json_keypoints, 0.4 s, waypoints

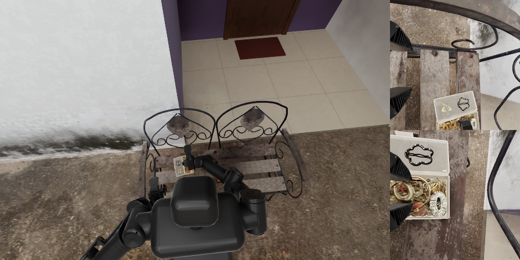R 427 40 42, 28 17 -94, 14 -98 -14, 30. L 232 230 202, 53 3 -84, 1 -100 -3, 52. Camera -14 -9 1477, 45 -3 -89, -10 -100 -2
{"right": {"points": [392.6, 19.0, 154.9, 423.3, 64.7, 45.3, 430.1, 15.2, 38.2]}, "left": {"points": [168.3, 226.8, 303.6, 232.7, 194.4, 201.1, 232.0, 266.6, 203.3]}}

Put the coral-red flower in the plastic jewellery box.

{"right": {"points": [394.2, 18.7, 158.0, 424.3, 69.4, 49.2, 432.6, 10.0, 40.7]}, "left": {"points": [168.2, 226.8, 303.6, 232.6, 194.1, 201.1, 232.0, 266.9, 203.4]}}
